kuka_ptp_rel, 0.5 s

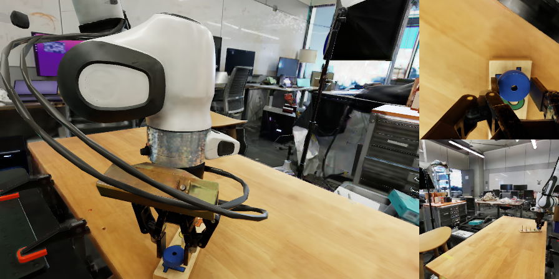R joints -50 13 9 -154 -11 167 -62, 318 -250 40, -1 -1 -100, -54 84 0, 38. Camera 124 -507 340, 67 68 -31, 73 -68 8

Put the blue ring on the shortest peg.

PTP_REL {A1 0.46, A2 0.87, A3 -0.48, A4 0.38, A5 -0.57, A6 0.49, A7 0.53}
GRIP(20.4)
